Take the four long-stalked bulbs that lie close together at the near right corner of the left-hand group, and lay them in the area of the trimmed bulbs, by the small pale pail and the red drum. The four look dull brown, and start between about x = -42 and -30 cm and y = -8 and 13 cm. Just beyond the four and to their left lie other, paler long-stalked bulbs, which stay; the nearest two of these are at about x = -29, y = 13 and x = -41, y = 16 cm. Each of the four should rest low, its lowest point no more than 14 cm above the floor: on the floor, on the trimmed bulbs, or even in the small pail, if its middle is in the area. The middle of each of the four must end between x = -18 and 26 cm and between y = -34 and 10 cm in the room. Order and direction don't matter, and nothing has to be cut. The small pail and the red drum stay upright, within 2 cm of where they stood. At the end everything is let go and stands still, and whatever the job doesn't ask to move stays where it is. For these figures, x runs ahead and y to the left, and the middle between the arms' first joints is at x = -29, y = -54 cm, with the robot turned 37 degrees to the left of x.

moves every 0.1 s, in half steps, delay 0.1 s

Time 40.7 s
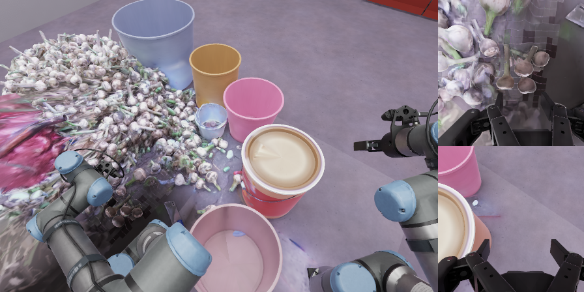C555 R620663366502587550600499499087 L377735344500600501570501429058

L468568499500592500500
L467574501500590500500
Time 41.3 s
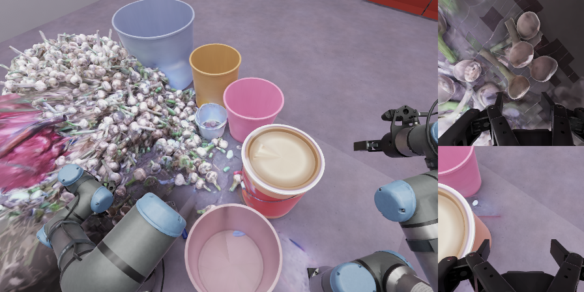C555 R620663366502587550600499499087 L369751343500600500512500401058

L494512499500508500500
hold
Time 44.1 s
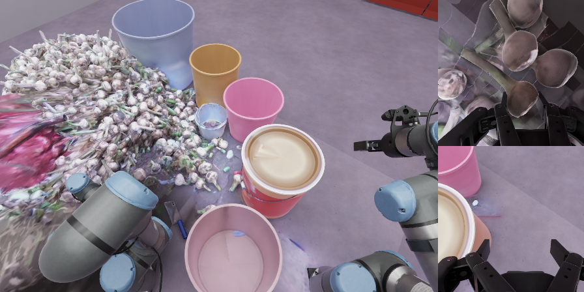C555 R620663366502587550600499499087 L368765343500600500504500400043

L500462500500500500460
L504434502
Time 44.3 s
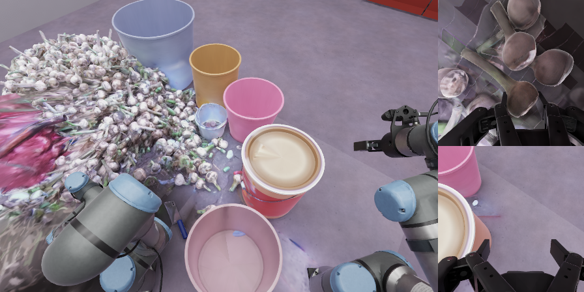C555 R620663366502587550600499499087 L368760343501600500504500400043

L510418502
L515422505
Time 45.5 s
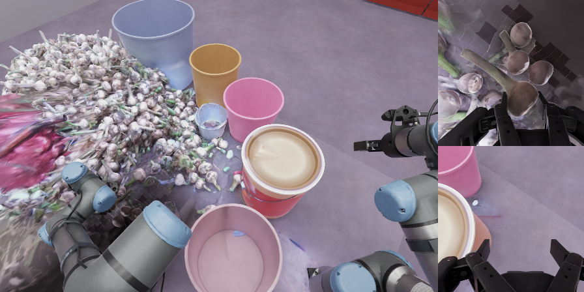C555 R620663366502587550600499499087 L378748345500600500502500400043

L657498515500516500490
L660498517500520500490
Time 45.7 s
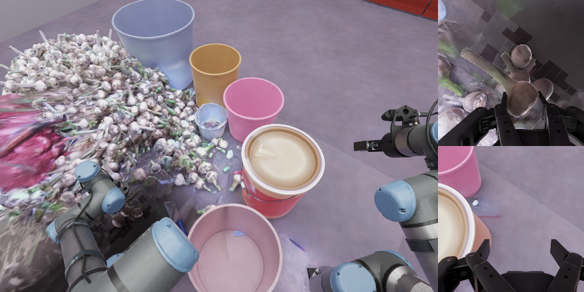C555 R620663366502587550600499499087 L391747346500600500498500400043

L665498517500524500490
L665498517500524500490
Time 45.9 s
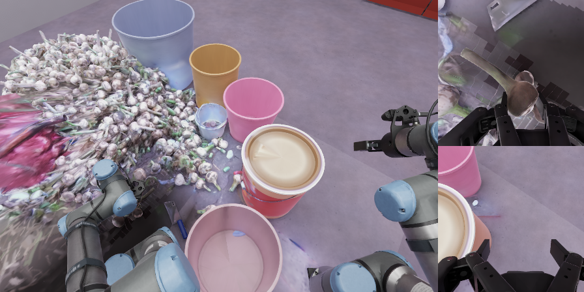C555 R620663366502587550600499499087 L406747348500600501491501400043

L665498517500524500490
L662498518500522500490
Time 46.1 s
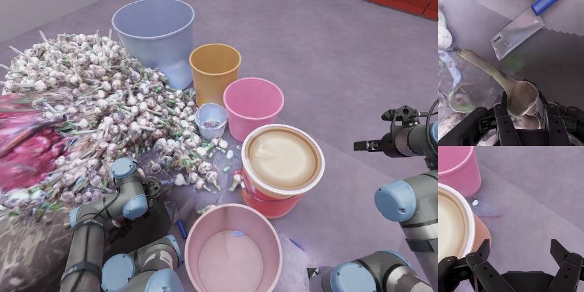C555 R620663366502587550600499499087 L421747349500600500483500401043

L662498518500522500490
L664498519500520500490
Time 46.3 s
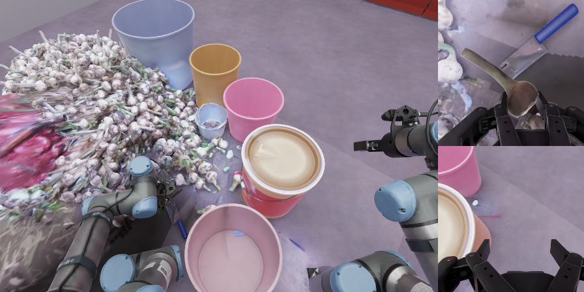C555 R620663366502587550600499499087 L436747351500600500476500403043

L647532518500516500490
L629564514500512500490
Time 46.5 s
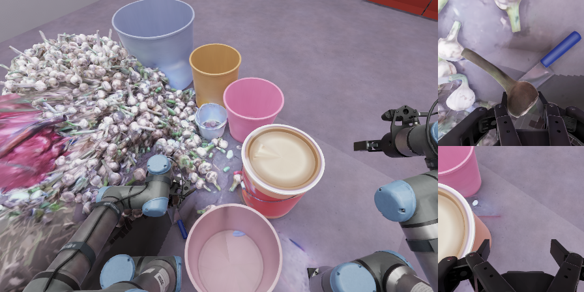C555 R620663366502587550600499499087 L450747353500600501471501404043

L573592508500506500490
L532590501
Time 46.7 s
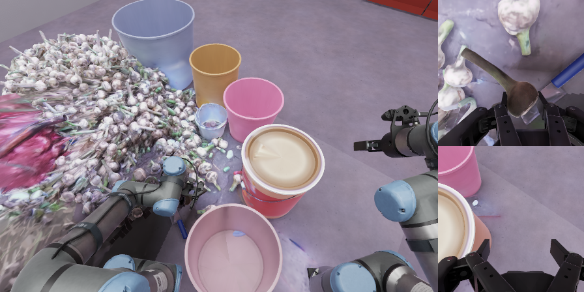C555 R620663366502587550600499499087 L460757354500600501468501405043

L501568498
L501546498
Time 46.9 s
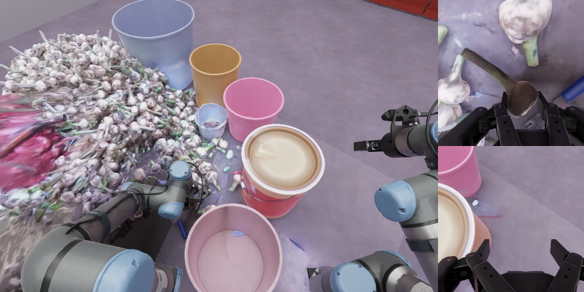C555 R620663366502587550600499499087 L459763353500600501468501405043

L500520500
L501512498
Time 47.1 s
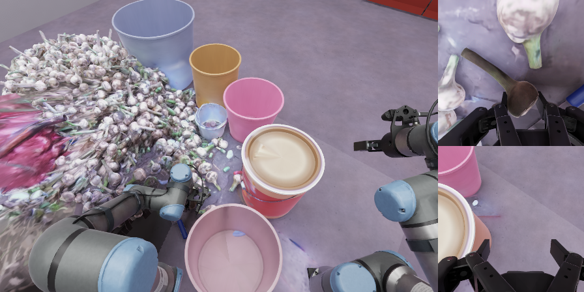C555 R620663366502587550600499499087 L460765354500600501468501405043

L501504498500500500514
L500504500500500500514
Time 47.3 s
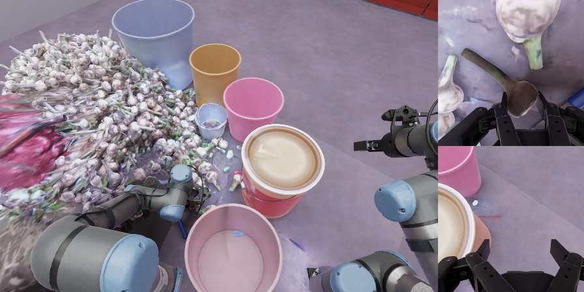C555 R620663366502587550600499499087 L460765354500600501468501405043

L500504500500500500514
L500502500500500500511
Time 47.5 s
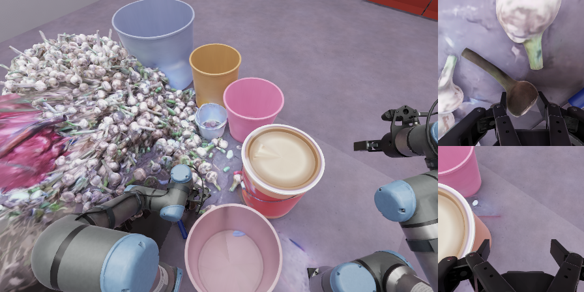C555 R620663366502587550600499499087 L460766354500600501468501405057

hold
hold
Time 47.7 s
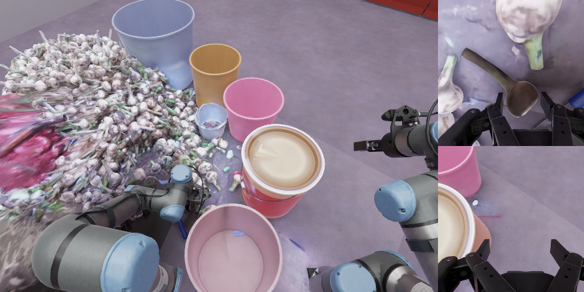C555 R620663366502587550600499499087 L460766354500600501468501405057

hold
L501480498
L500462500
L487416499500496500500
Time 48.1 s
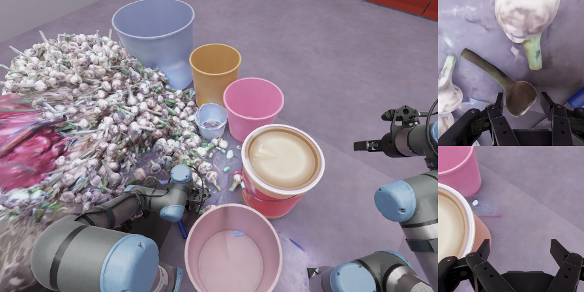C555 R620663366502587550600499499087 L460763353500600501468501405057

L475388498500490500500
L424402493500474500500
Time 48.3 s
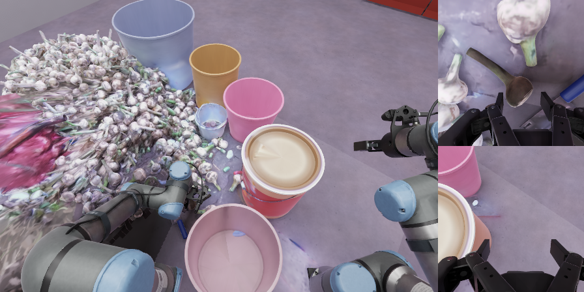C555 R620663366502587550600499499087 L458754353500600500470500405057

L382442490500460500500
L348484484500446500500
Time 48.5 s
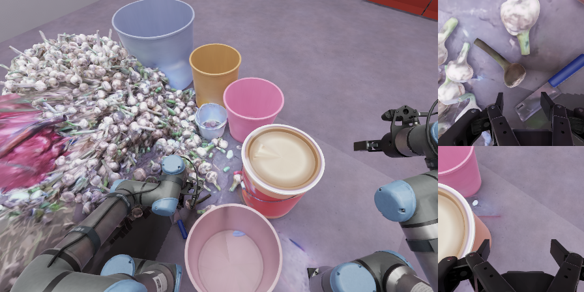C555 R620663366502587550600499499087 L445747352500600500486500401057

L346494483502442501500
L345502481500438500500
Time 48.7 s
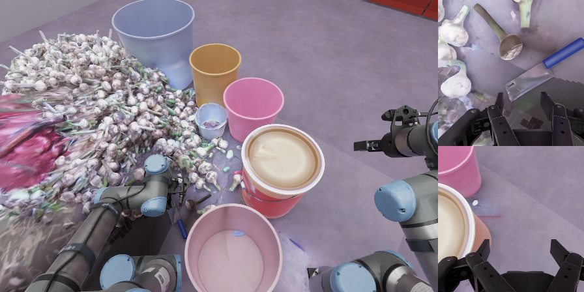C555 R620663366502587550600499499087 L434747351500600501499501400057

L344502483500436500500
L344504483500436500500
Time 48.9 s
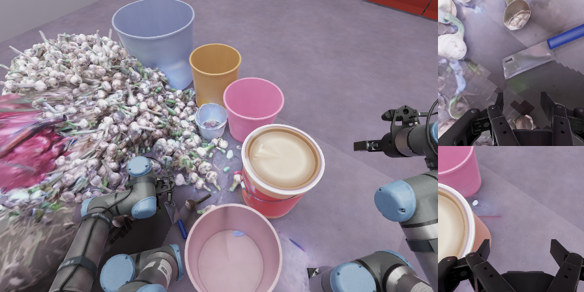C555 R620663366502587550600499499087 L420747349500600500519500402057

L344506483500438500500
L353522482500448500500
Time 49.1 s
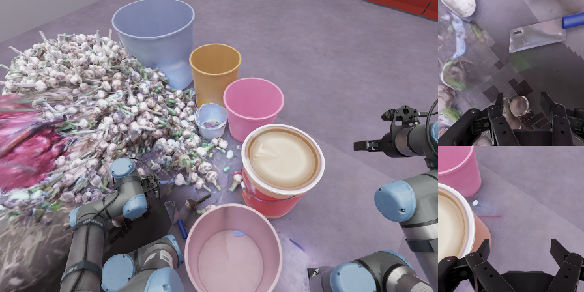C555 R620663366502587550600499499087 L406747347500600501538501408057

L363538484500456500500
L404546489500472500500
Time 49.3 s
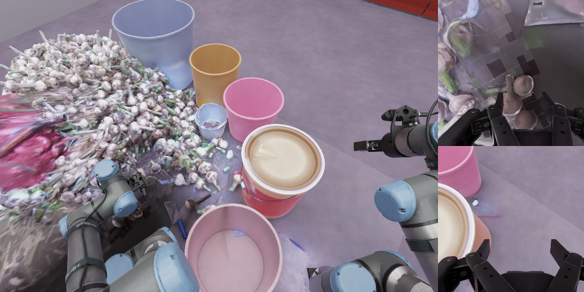C555 R620663366502587550600499499087 L391751346500600501554501416057

L435540494500480500500
L475522498500494500500
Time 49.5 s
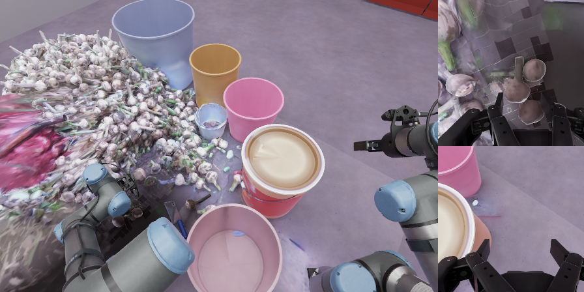C555 R620663366502587550600499499087 L387754345500600501557501418057

L490510498
hold
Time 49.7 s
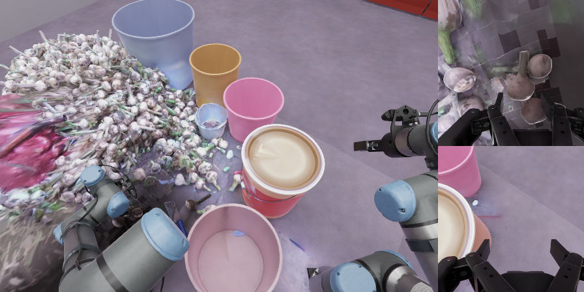C555 R620663366502587550600499499087 L385755345500600501558501419057

hold
hold
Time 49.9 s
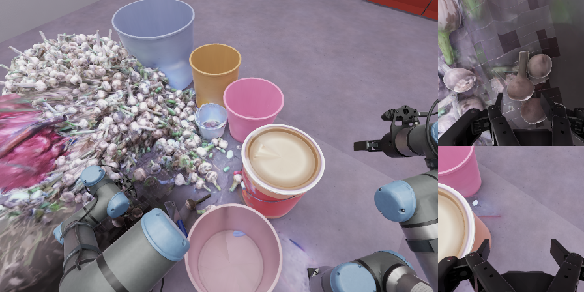C555 R620663366502587550600499499087 L386755345500600501558501419057

hold
L500510500500500500507
L501520498500500500507
L501530498500500500507
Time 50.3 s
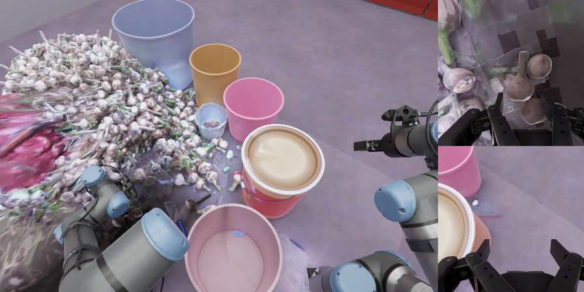C555 R620663366502587550600499499087 L386757345500600501558501419063

L501532498
L498534499
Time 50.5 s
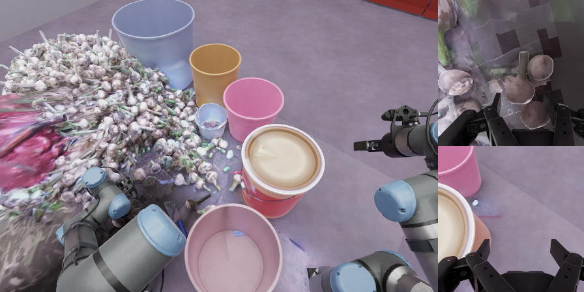C555 R620663366502587550600499499087 L386760345500600501558501419064

L498534499
L499530502
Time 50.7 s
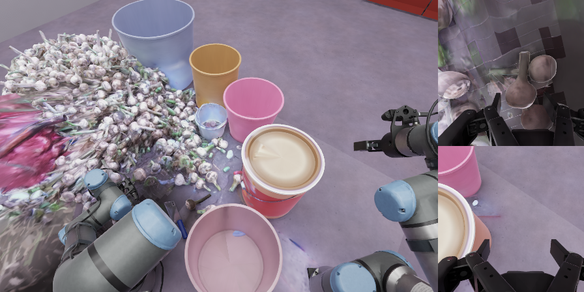C555 R620663366502587550600499499087 L386763345500600501558501418064

L500528500
L500516500
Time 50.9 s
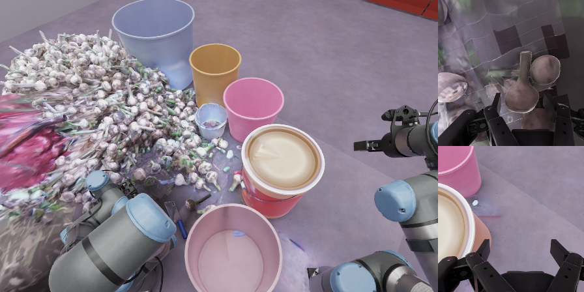C555 R620663366502587550600499499087 L386765345500600501558501418064

L500508500
hold
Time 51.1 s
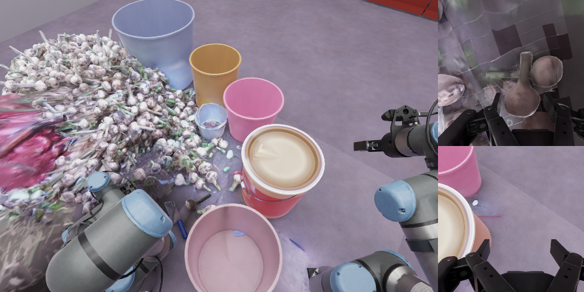C555 R620663366502587550600499499087 L386766345500600501558501419064

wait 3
L497498501500500500492
L500498500500500500492
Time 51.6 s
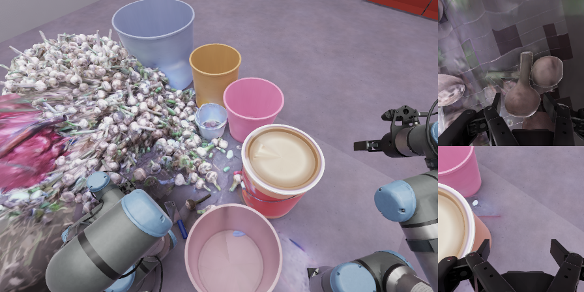C555 R620663366502587550600499499087 L386766345500600501558501419060

L500498500500500500486
L500496500500500500493
